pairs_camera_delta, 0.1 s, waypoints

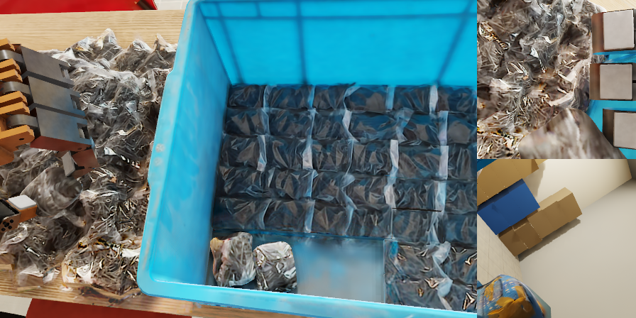R 444 317 486, 20 -74 65, -98 -11 18, 114, tips -129 -30 147, -226 -162 112, -204 -195 108, -176 -221 95. L -241 32 560, -3 45 89, 42 -80 42, 40, tips -134 60 128, -143 114 124, -112 134 125, -83 154 111. Camera 758, -17 -35 -92

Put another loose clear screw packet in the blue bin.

R: position x=-1 y=+1 z=+2 rotation rx=-0.1 ry=+0.0 rz=+0.1 index index_x=+0 index_y=+0 index_z=+0 middle middle_x=+1 middle_y=+1 middle_z=+1 ring ring_x=+1 ring_y=+0 ring_z=+1 | L: position x=+59 y=-5 z=-59 rotation rx=-2.1 ry=-1.5 rz=+10.3 grip=-2 thumb thumb_x=+0 thumb_y=+0 thumb_z=+0 index index_x=-1 index_y=+1 index_z=-1 middle middle_x=+0 middle_y=+0 middle_z=+0 ring ring_x=+0 ring_y=-1 ring_z=-1
